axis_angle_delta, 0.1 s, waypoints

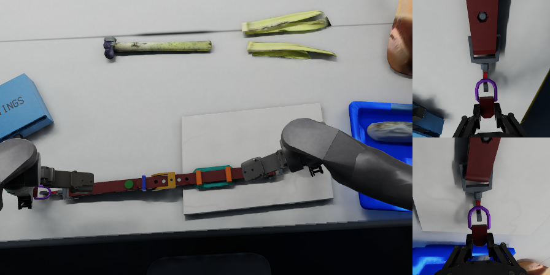R 449 -246 68, 16 -31 -94, 96 26 8, 21. L 409 398 52, 0 34 -94, -100 -2 -1, 21. Camera 279 3 850, 28 -2 -96, -6 -100 0

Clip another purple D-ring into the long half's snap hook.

right position: 0.5 -1.7 -1.3; rotation: 0.96 0.29 0.06 10.7; gripper: 1.0
left position: 0.0 1.6 -1.5; rotation: -1.00 -0.01 0.01 10.8; gripper: 1.0
